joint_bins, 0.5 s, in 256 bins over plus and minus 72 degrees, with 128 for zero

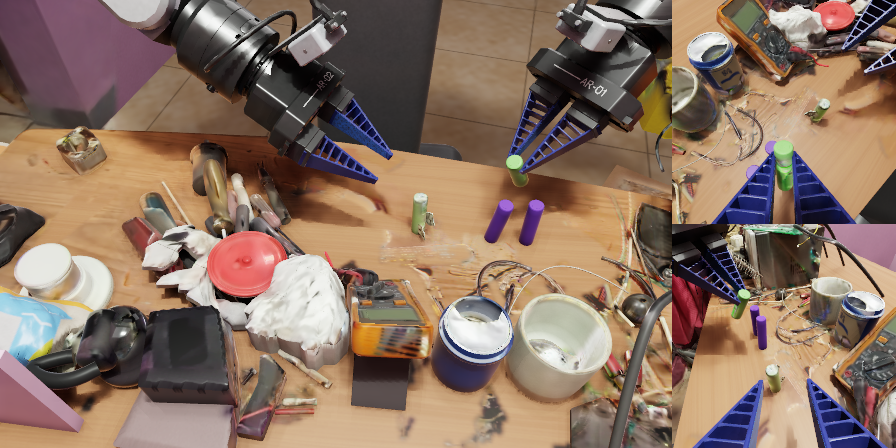R joints -23 -51 69 -100 9 -8 -52, 264 0 104, 31 87 -39, 94 -34 0, 39. L joints 11 62 -37 -123 30 17 89, 254 150 111, 51 -57 -64, -75 -66 0, 16. Camera 674 4 501, -63 -8 -78, -11 99 -1

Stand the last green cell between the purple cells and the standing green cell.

128 128 128 128 128 128 128 99 147 99 136 137 110 111 134 0
